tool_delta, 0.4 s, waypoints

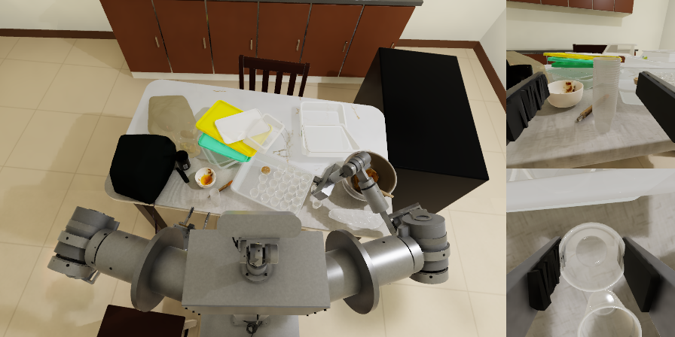R 342 1347 631, -25 96 15, 50 0 86, 41. L -204 1253 467, 32 -6 95, 95 -1 -32, 72. Camera 1382, 2 87 48, 100 -2 0

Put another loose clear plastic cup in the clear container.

R522500431500500500498 L500500500500500500499
